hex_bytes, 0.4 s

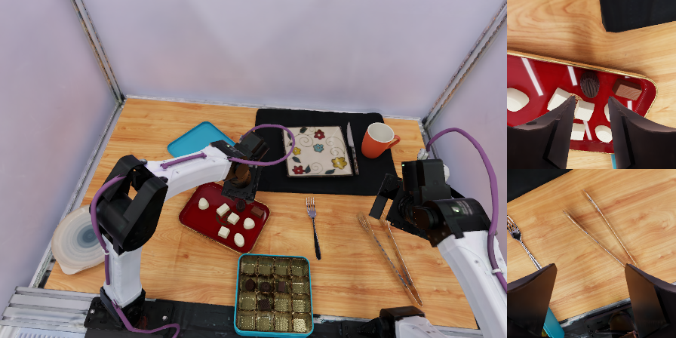R 353 657 316, 27 80 53, 90 -2 -44, 84. L -13 791 442, 12 94 33, 97 -3 -25, 40. Camera 847, 2 83 56, 100 -3 0

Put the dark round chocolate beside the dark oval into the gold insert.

8008008008008008000008037FB7FD7F97FA7FA86C
